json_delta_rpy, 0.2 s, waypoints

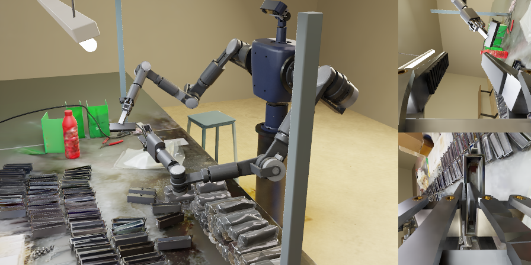R 653 -332 280, 51 55 -66, -13 -71 -70, 3. L 633 -3 341, 18 -97 15, -4 -16 -99, 52. Camera 984 1681 956, -32 -88 -34, -94 34 0

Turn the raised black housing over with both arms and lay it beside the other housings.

{"right": {"position": {"x": 4.5, "y": 57.9, "z": 27.7}, "rotation": {"roll": 9.0, "pitch": -1.9, "yaw": -0.1}, "grip": 0.00}, "left": {"position": {"x": 1.6, "y": -17.2, "z": 8.4}, "rotation": {"roll": -2.4, "pitch": 1.0, "yaw": 0.0}, "grip": 0.71}}
